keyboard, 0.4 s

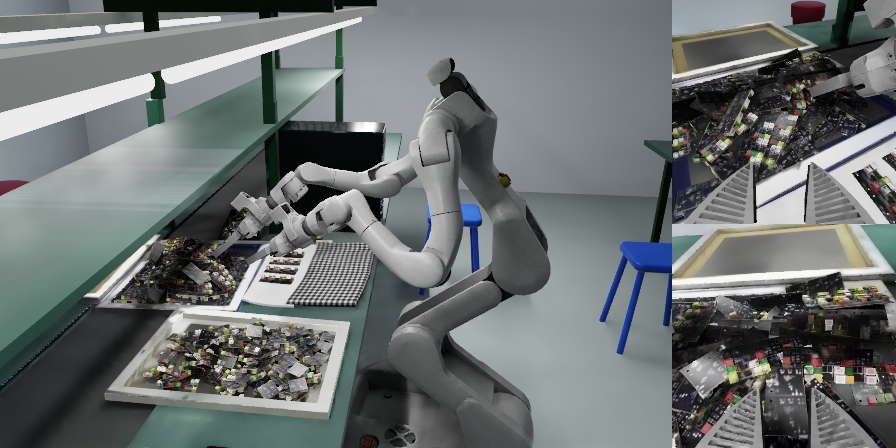R -392 791 1906, -75 66 -3, 4 8 100, 43. L -237 726 1695, -68 58 45, 55 1 83, 47. Base. Camera 841, 0 34 94, 100 0 0

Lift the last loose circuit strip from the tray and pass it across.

R> a2 r2 x10 L> x1
